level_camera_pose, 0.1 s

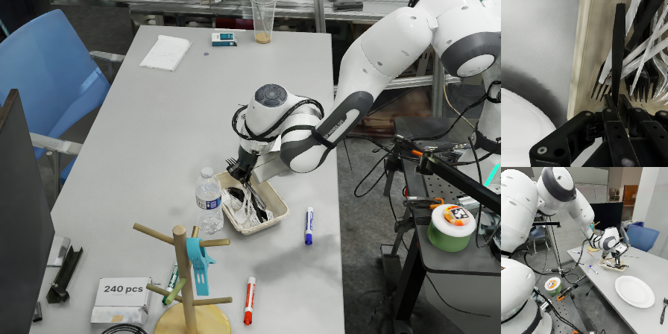R -14 1027 1076, -18 96 23, -80 -1 -59, 13. Camera 1071, 0 68 74, 100 0 0
R497757519482596523420499441013

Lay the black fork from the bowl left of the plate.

R498745519483596523419500441000
